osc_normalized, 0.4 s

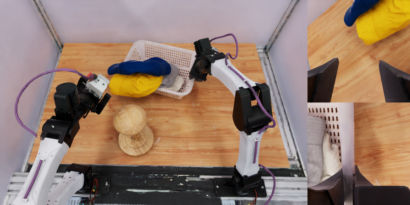R 474 -143 93, 52 9 -85, -30 -91 -28, 11. L 291 247 241, 87 -31 -37, -45 -80 -40, 66. Camera -170 13 951, 51 3 -86, 2 -100 -2

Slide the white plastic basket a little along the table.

[0.118, -0.072, -0.005, 0.010, 0.004, 0.161, 1.00, 0.000, 0.000, 0.000, 0.000, 0.000, 0.000, -0.49]
